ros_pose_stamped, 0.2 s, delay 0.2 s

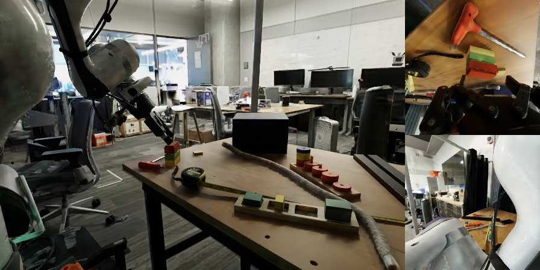R 482 349 74, 49 -34 -80, 57 82 -1, 80. Camera 61 -304 257, 63 75 -21, 76 -65 -3
pose: {position: {x: 0.4824, y: 0.3486, z: 0.0742}, orientation: {x: 0.282, y: 0.906, z: -0.096, w: 0.300}}
gripper: {position: 0.0802}

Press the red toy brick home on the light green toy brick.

pose: {position: {x: 0.4767, y: 0.3398, z: 0.0791}, orientation: {x: 0.029, y: 0.982, z: -0.008, w: 0.184}}
gripper: {position: 0.0800}
